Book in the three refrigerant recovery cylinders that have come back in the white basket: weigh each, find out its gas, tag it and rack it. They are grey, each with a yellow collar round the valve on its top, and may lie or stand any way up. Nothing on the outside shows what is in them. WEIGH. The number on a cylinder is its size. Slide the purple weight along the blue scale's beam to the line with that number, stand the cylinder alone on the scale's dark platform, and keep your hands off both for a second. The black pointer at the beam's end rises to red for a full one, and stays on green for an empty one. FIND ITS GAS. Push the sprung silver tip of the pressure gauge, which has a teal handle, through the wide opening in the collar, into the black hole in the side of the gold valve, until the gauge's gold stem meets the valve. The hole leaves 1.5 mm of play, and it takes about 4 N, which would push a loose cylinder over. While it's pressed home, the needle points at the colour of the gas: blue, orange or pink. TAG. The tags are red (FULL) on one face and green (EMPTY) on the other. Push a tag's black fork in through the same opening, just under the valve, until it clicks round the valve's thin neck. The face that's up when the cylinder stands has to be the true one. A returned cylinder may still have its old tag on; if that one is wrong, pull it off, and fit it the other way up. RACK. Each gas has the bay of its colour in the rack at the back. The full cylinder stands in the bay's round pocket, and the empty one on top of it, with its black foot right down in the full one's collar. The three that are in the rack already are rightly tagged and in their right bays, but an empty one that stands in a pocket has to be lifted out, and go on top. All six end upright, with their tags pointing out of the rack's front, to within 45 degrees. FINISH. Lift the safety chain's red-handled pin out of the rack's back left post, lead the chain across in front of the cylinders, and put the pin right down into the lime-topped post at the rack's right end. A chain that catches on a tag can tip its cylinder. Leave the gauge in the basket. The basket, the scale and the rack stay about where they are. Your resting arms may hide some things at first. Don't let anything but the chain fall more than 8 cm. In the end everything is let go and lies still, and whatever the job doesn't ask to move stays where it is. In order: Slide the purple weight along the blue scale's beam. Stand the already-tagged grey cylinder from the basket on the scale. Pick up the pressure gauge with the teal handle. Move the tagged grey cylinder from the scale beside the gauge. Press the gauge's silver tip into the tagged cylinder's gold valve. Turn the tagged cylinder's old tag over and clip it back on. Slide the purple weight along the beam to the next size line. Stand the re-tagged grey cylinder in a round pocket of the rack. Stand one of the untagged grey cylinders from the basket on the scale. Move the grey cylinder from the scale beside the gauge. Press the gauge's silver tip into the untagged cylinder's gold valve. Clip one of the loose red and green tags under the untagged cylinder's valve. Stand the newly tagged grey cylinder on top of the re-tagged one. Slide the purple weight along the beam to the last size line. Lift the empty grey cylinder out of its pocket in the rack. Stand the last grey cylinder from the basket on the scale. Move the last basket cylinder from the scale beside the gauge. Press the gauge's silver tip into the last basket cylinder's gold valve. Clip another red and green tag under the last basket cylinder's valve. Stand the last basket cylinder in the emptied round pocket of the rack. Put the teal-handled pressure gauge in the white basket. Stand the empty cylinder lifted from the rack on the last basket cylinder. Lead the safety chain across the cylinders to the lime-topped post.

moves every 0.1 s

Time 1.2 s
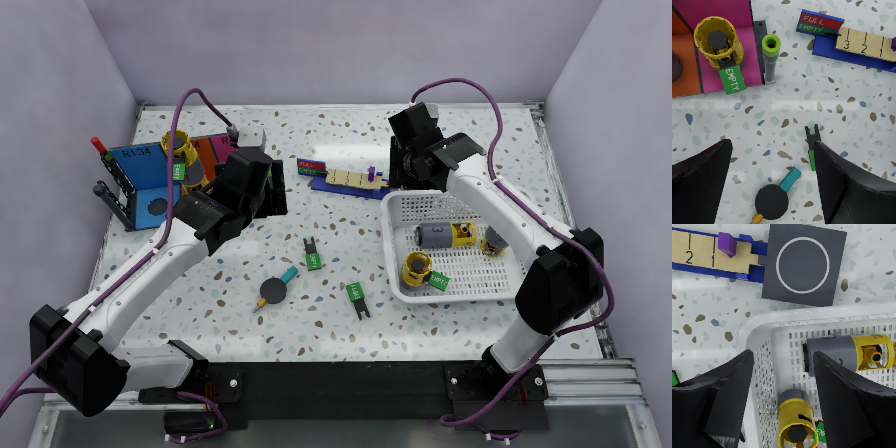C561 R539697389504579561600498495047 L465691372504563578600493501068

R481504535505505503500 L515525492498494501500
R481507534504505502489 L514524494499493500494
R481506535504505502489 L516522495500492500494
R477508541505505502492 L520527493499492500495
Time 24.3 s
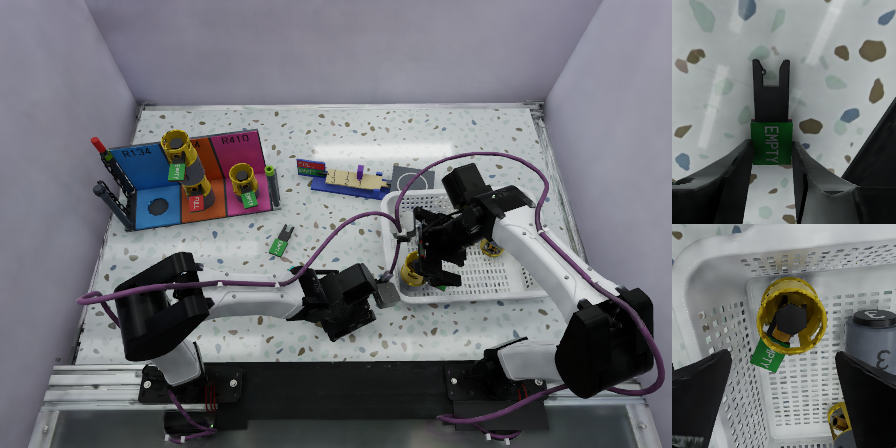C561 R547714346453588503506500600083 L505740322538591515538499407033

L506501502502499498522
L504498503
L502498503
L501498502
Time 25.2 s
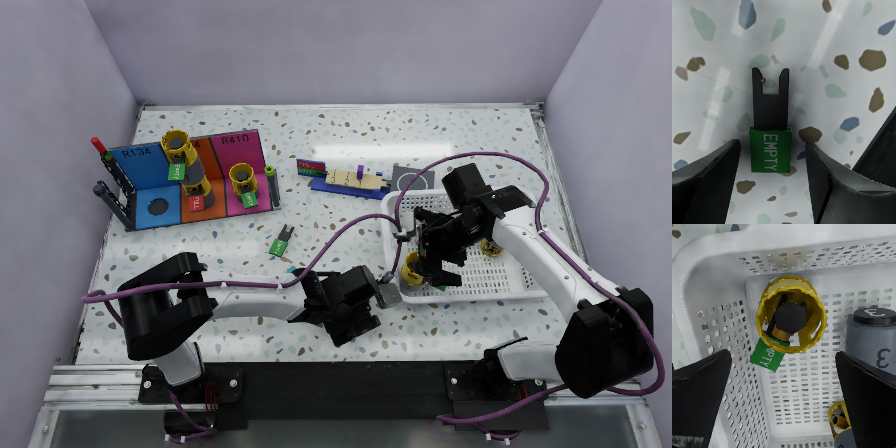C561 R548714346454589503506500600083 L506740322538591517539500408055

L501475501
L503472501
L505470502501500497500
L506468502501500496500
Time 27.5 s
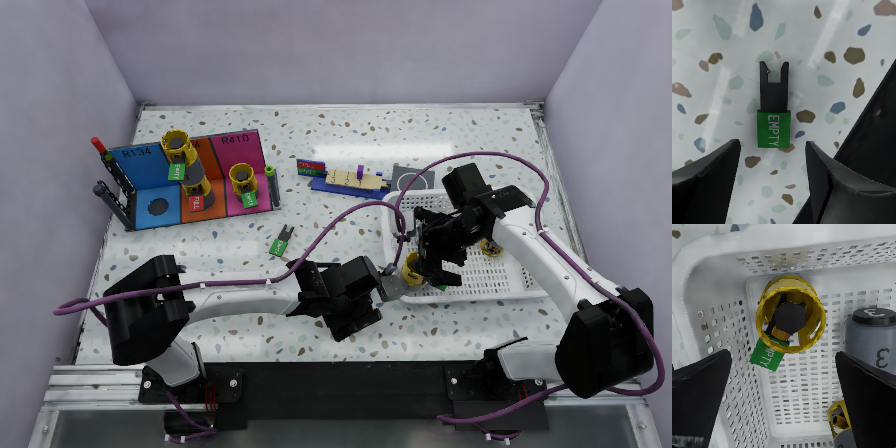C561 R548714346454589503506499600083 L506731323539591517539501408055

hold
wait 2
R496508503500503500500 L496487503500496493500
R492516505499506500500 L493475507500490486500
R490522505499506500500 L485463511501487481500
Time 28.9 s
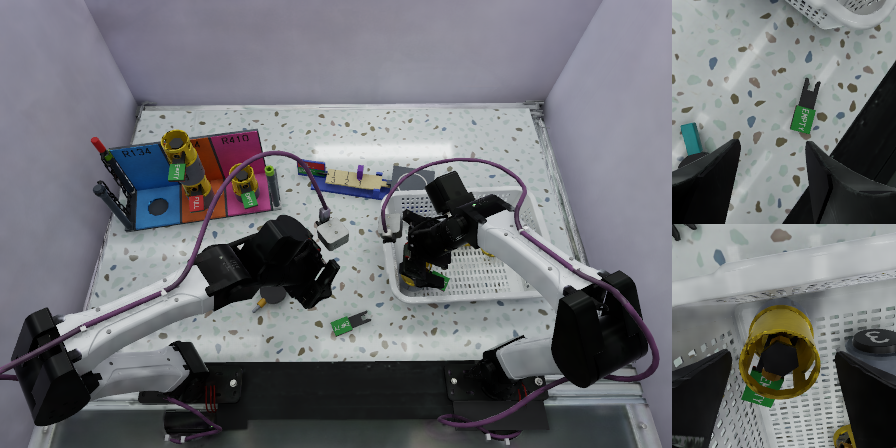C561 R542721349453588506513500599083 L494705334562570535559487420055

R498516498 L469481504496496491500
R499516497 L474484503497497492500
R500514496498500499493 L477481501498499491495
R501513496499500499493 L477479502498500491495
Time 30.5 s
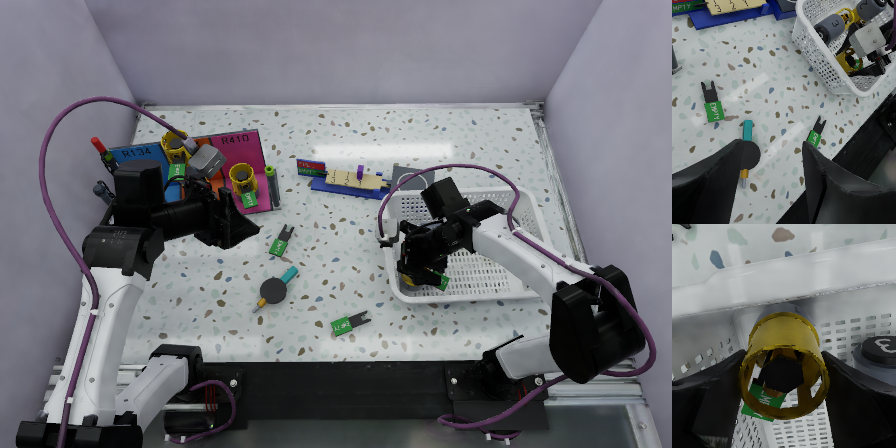C561 R542725348454589506513500599056 L461675351570546555572461442047

L481467506501500485500
R501485501500503500490 L476461510503496482500
R501471503500507500490 L478460509503496479500
R502458509500511500490 L485467504503497479500
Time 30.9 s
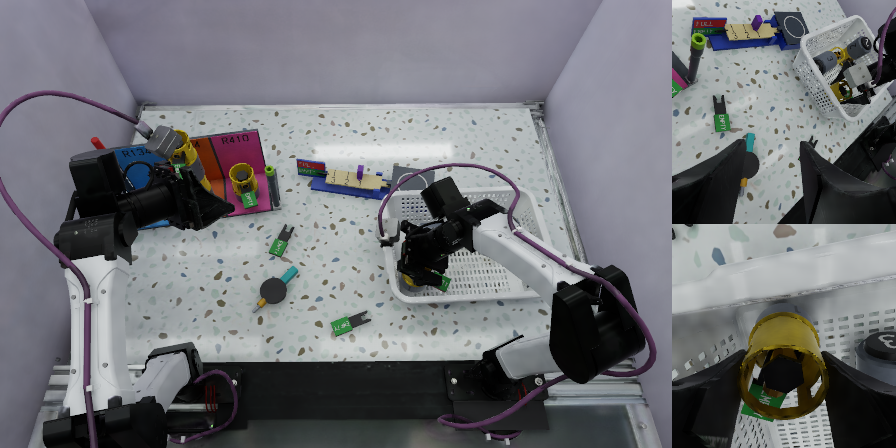C561 R542725348455589505515502599056 L452667355569538562572452450045

R501446518502514501490 L492471503504498480500
R500442523504514503490 L498475502504499483500
R502446526503515503490 L501483499504500486500
R505451528501516502490 L502490497503500488500
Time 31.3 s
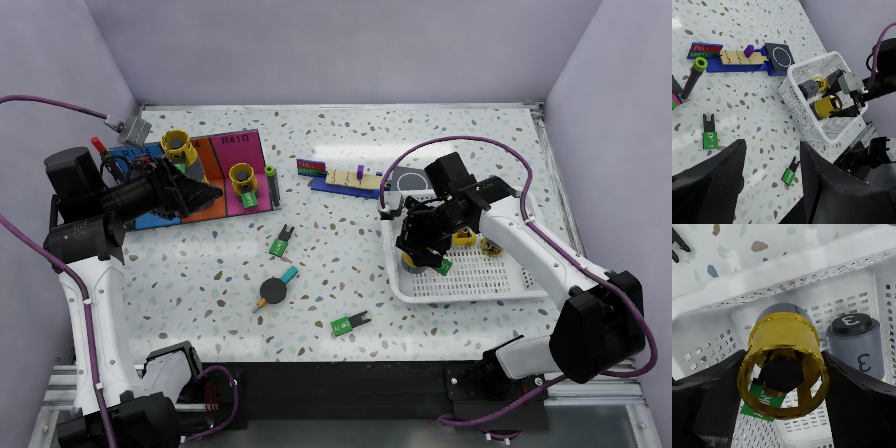C561 R541712353456589512525500597056 L448660358569525568567442454045

R507455531500517501490 L503495496502500490500
R505466525499513500490 L503496496502500492500
R505470527499512500490 L503497497502501495500
R506470530499513501490 L502499497502502497500
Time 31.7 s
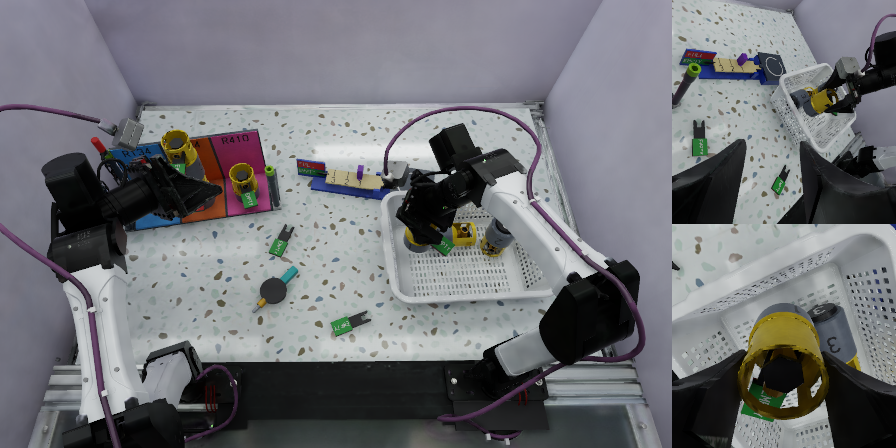C561 R542701362458589517539501592056 L449658358568520570564438455045

R506466538500514501490 L502501497502503498500
R506470533502512501490 L502502496502503498500
R506471533503512501490 L502503496
R507473533502512501490 L502501497
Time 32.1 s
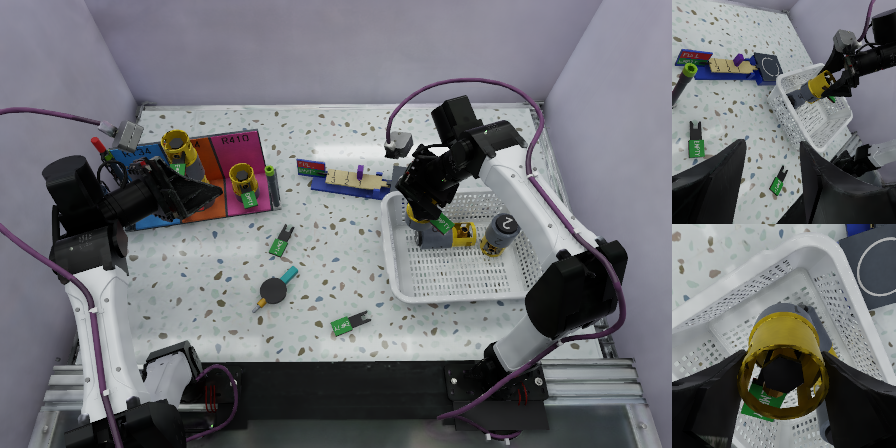C561 R543695372460589521549501587056 L449659357570518569562437454045

R507470541501514501490 L501499498
R506474537502512501490
R507478537502513501490
R508481535501514501490
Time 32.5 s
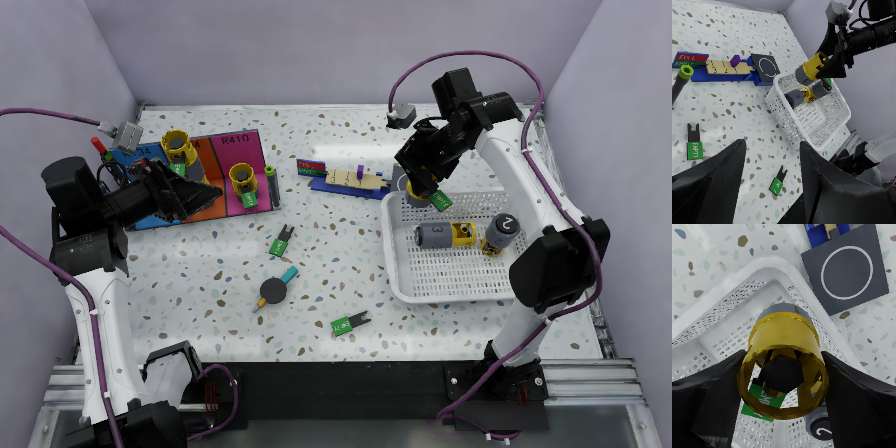C561 R543691383463589525558502582056 L449658357571517568561437452045

R509479543502516501490
R508482537503514501490
R509493535503515501490
R509502533502517501490
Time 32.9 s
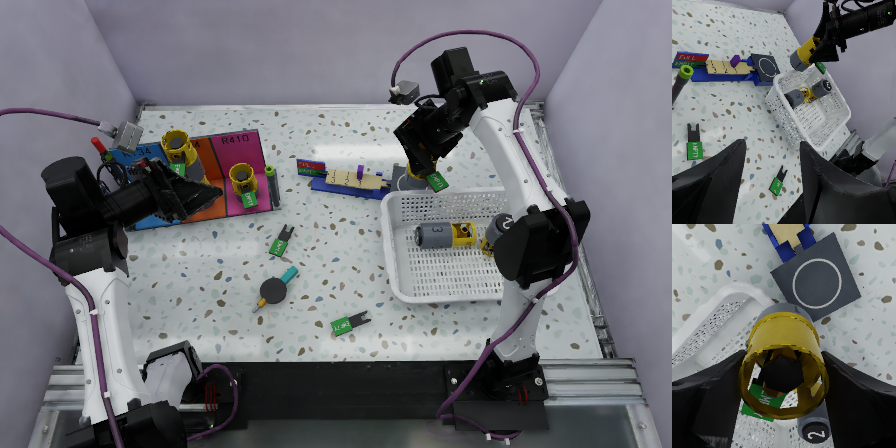C561 R544690394466590529568502574056 L449658357571517568561437452045

R509506540502519501490
R509516541504519501490
R508522536506518501490
R507516526507514502490
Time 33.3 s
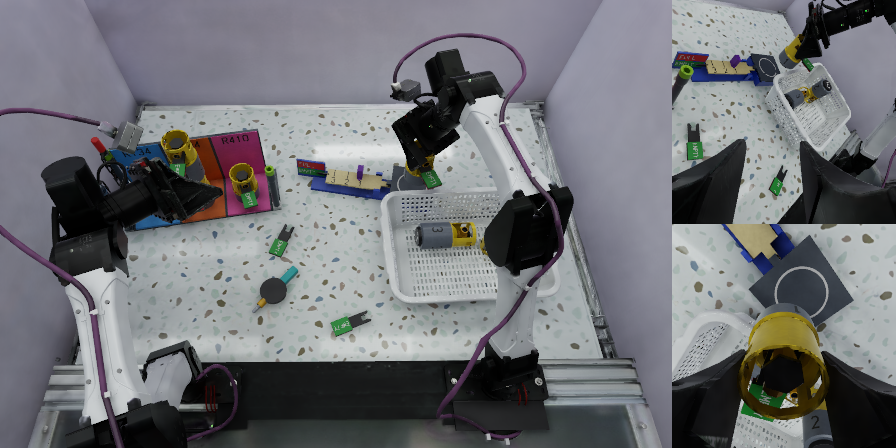C561 R545700402473592529578503562056 L449658357571517568561437452045

R505514522507511502490
R504506522509509502490
R504506519509508502490
R505504515508507501490
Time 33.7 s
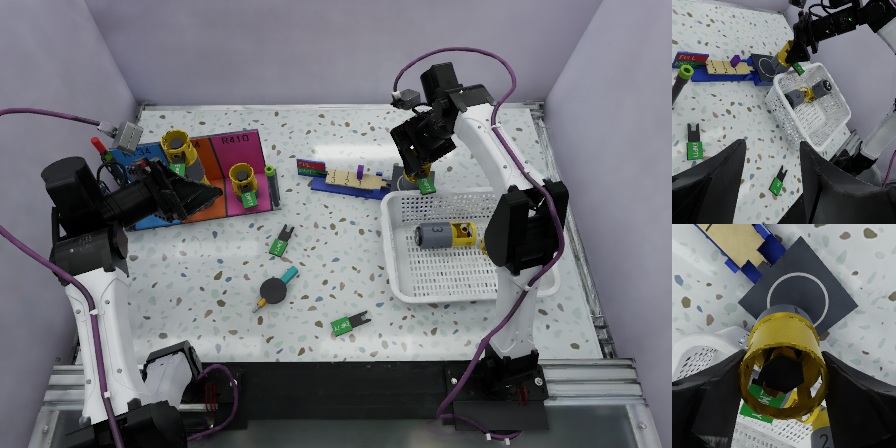C561 R546708404475592531582504557056 L449658357571517569561437452045

R504498516509506502490
R503493516510505502490
R503488516510504502490
R503487514510503502490
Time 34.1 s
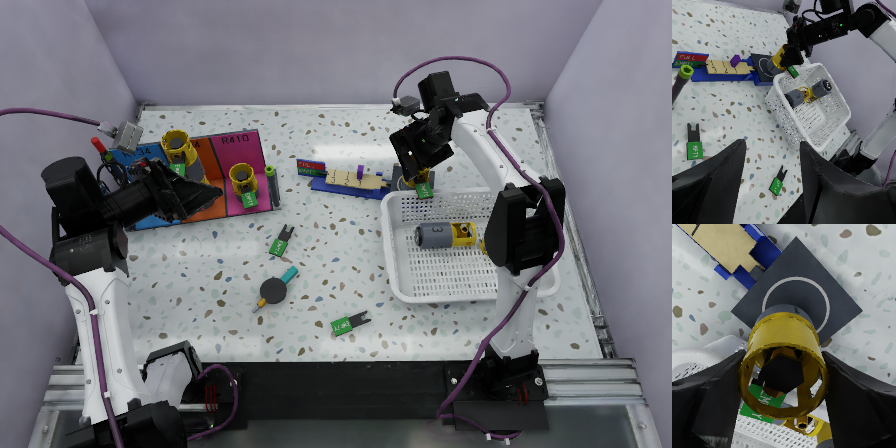C561 R546713404476592532584503554056 L449658357571517568561437452045

R503486513509503502490
R503488513509503502490
R503488512509504502490
R503487512509503502490
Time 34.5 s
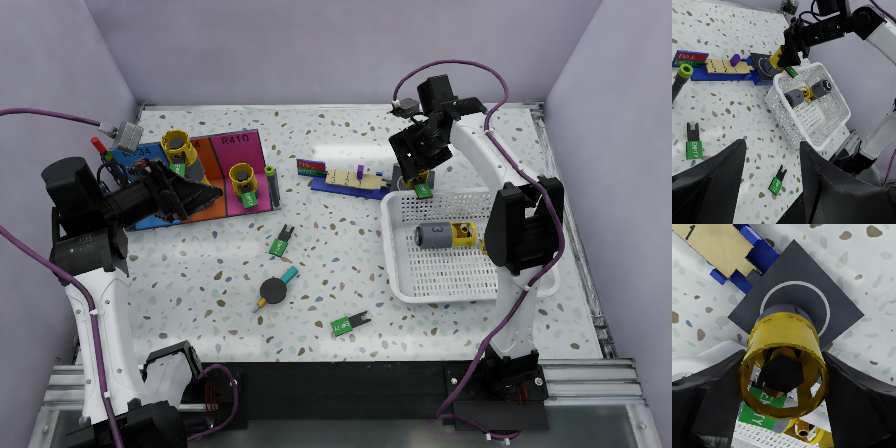C561 R546715405476592532585503553056 L449659357571517568561437452045

R503484512509503502490
R503482511509502501490
R504482510508502501490
R504482509508502501490
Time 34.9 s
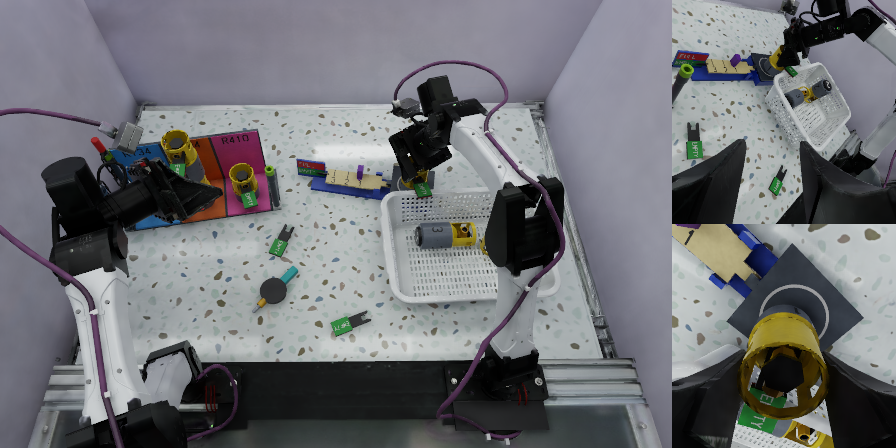C561 R545715405476591533585503552056 L449659357571517569561437452045

R504482509507501501490
R503483509507501501490
R503484508506501501490
R502486506505501501490
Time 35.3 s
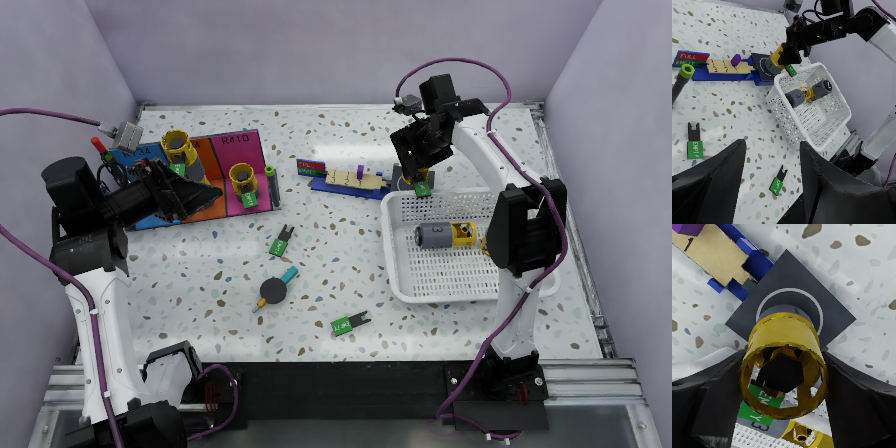C561 R546713407476590537586502552056 L449659357571517569561437453045

R501489504504501501490
R500494502
hold
R500503500
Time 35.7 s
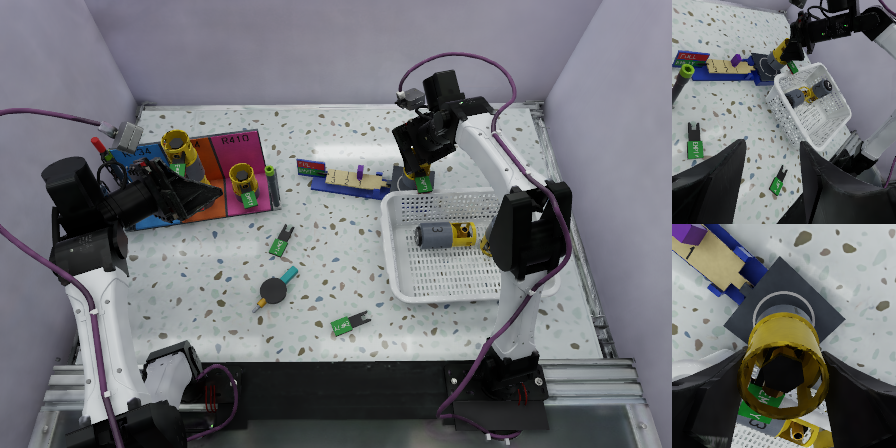C561 R547710408476588541586500551056 L449659357571517569561437452045

R499503500
R500503499
R500503499
R500503500
R500503500
R500503500
R500503500
R500503500
R498503500499507500490
R497503500499514500490
R498503500500521500490
R498502501500525500490
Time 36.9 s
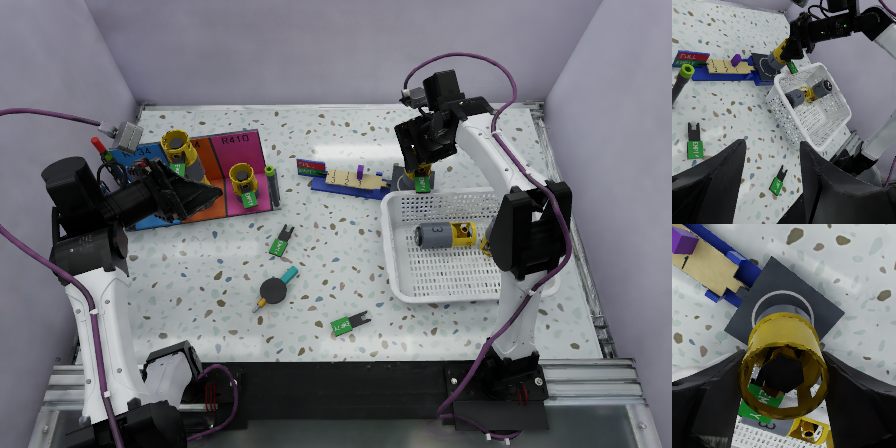C561 R547710408481588542592501539056 L449659357571517569561437453045

R497502501501526499490
R496500501501527499490
R497499501502528499490
R499499502502529499490
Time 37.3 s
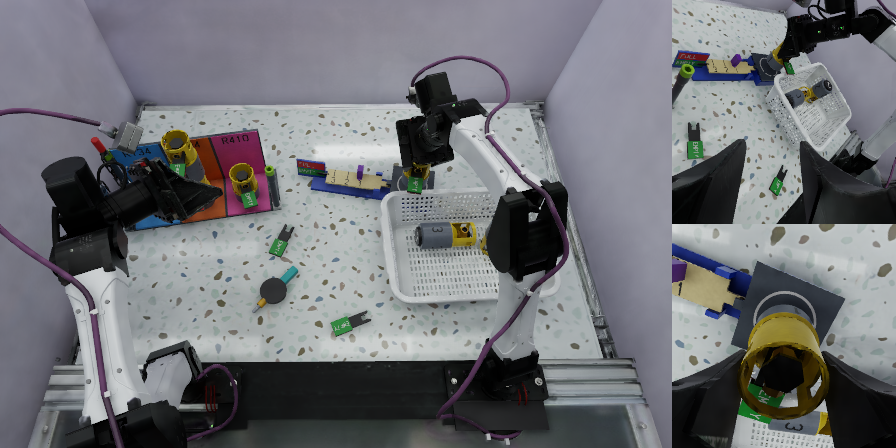C561 R547711408492589546599501516056 L449659357571517569561437453045

R500499502502529499490
R500499503502529499490
R500499502501529498490
R500499502501529498490
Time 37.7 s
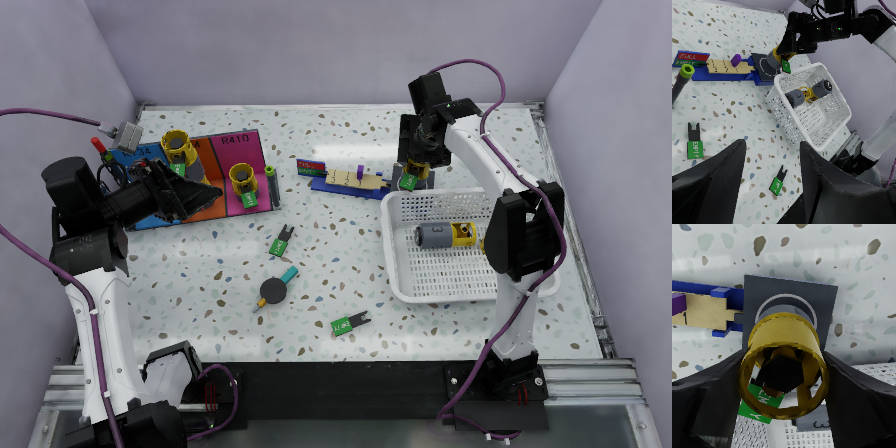C561 R547710409503588548599503489056 L449659357571517569561437453045

R501502502500529497490
R502504500499529497490
R503505498498528496490
R503505497498526496490
